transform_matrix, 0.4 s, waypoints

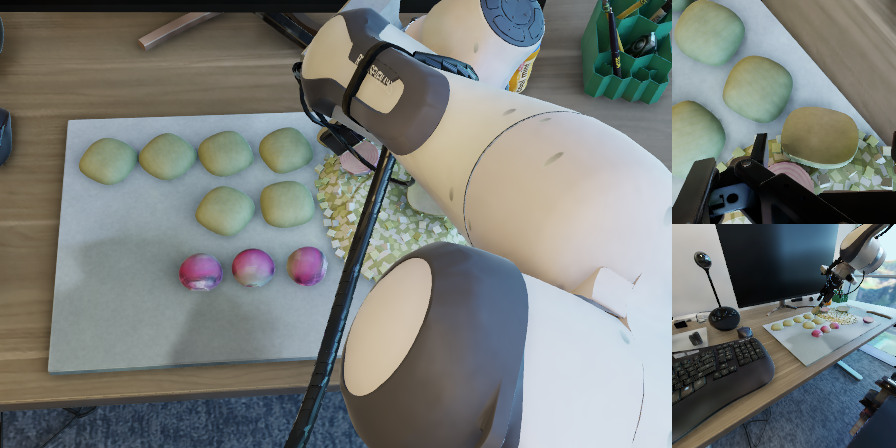R 809 -85 79, 38 34 -86, 80 -58 13, 89. Camera 152 -2 861, 54 -7 -84, -3 -100 6
matrix: 0.458 0.803 0.381 0.809 0.740 -0.582 0.338 -0.085 0.493 0.127 -0.860 0.079; gripper: 0.089

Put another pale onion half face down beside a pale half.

matrix: 0.458 0.802 0.383 0.818 0.738 -0.584 0.340 -0.076 0.496 0.127 -0.859 0.046
